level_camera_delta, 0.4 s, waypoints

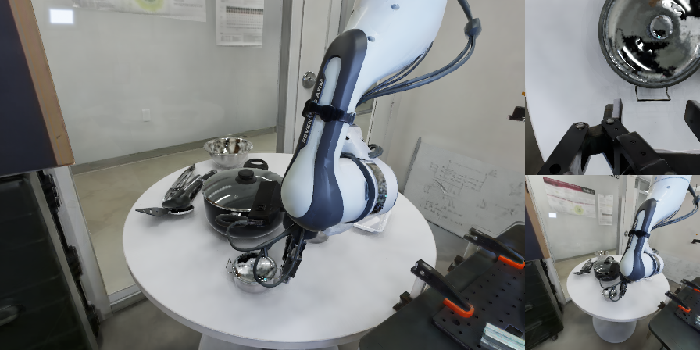R 63 472 488, -19 98 4, 17 0 98, 57. Camera 518, 1 45 89, 100 -3 0

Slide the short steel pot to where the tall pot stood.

R492513501499500502499
